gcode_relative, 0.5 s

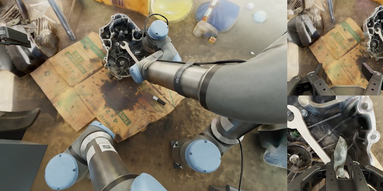R 568 -87 94, 30 14 -94, 6 -99 -13, 30. L 376 338 435, 49 3 -87, 3 -100 -2, 88. Camera 54 -18 755, 37 -7 -93, -9 -100 3

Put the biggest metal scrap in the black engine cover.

T1 G91 G1 X0.7 Y0.0 Z-2.3 A0.0 B0.0 C0.0 S4.6
